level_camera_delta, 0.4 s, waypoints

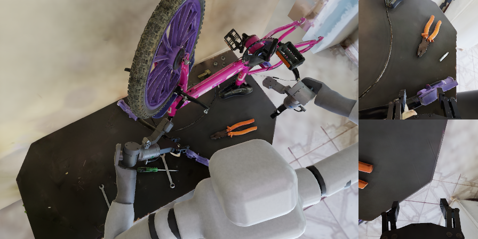R 414 1139 412, 1 99 11, 72 -9 68, 72. L -27 1097 249, 72 62 30, 63 -41 -66, 56. Camera 1221, -3 95 31, 100 3 0

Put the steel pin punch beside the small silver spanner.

R500500500500500500501 L650531505510549511499
